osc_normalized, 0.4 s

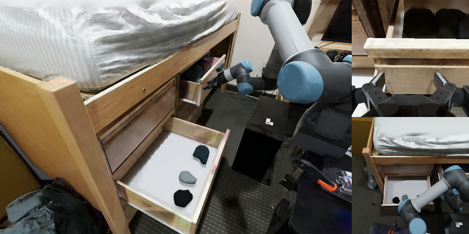R 616 -262 -522, 76 16 -63, 21 -98 0, 85. Camera 135 693 0, 49 -63 -60, -78 -62 2

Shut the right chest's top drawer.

[0.138, 0.029, -0.001, 0.017, -0.081, -0.001, -1.00]
